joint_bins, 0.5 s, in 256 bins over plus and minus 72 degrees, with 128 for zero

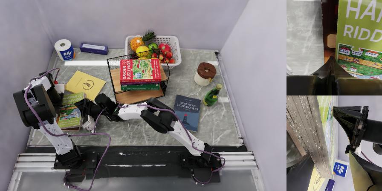R joints 63 145 98 24 -27 -99, 265 315 77, -3 95 -32, 0 32 95, 65. L joints 23 107 68 -52 -1 21, 260 439 37, -2 0 -100, 4 -100 0, 0. Camera -187 9 973, 51 -3 -86, -2 -100 3

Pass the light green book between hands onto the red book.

129 133 141 120 130 128 183 129 128 129 126 128 129 0
